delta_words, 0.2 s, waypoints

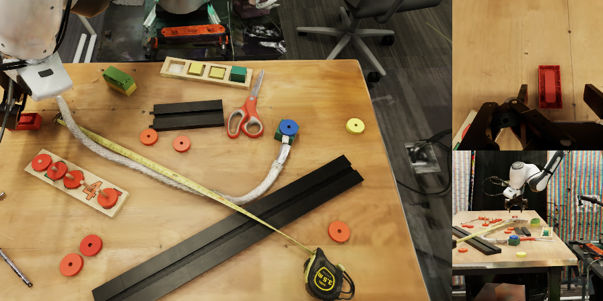R -431 482 349, -58 82 -2, -4 0 100, 66. Camera 541, -1 89 46, 100 1 0

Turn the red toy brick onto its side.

R right 1 near 1 tipaway 0 close 1
